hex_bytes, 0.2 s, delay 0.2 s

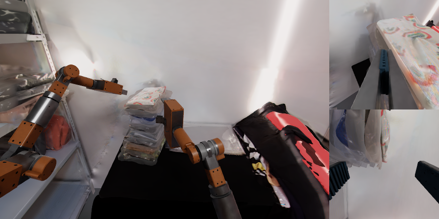R -2 297 611, -28 -1 96, 0 -100 -1, 88. L -212 271 776, 59 46 66, 78 -13 -61, 0. Base. Camera 632, 0 43 90, 100 0 0

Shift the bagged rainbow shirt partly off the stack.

8008008008008008000007E27FF87F7ED7D6813FFF800800800
